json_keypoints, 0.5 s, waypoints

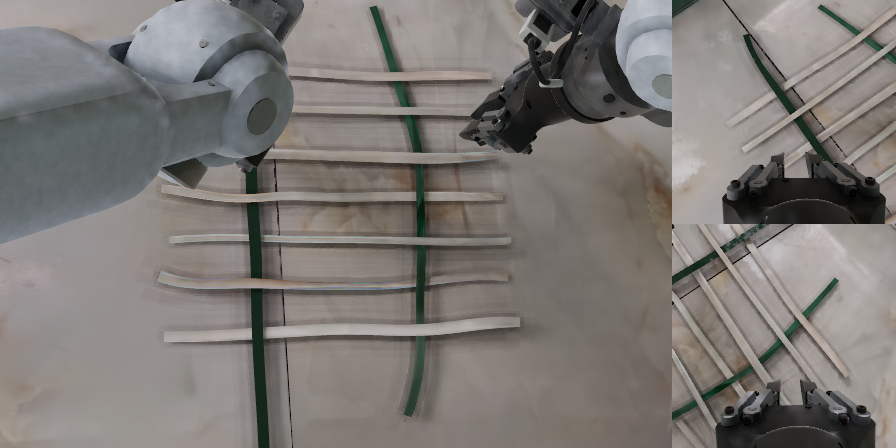R 470 -147 47, 18 16 -97, 78 -63 4, 23. L 469 90 49, 24 -15 -96, -61 -79 -3, 24. Camera 168 191 872, 25 -22 -94, -12 -97 20
{"right": {"points": [449.3, -165.8, 164.0, 453.6, -133.4, 46.5, 487.0, -160.5, 48.2]}, "left": {"points": [440.8, 107.5, 164.2, 455.7, 72.4, 48.3, 482.4, 107.1, 49.5]}}

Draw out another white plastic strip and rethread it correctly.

{"right": {"points": [398.2, -125.0, 163.7, 427.9, -97.1, 48.7, 440.3, -138.8, 50.1]}, "left": {"points": [489.2, 150.9, 167.8, 478.6, 124.4, 49.1, 520.6, 138.0, 50.6]}}
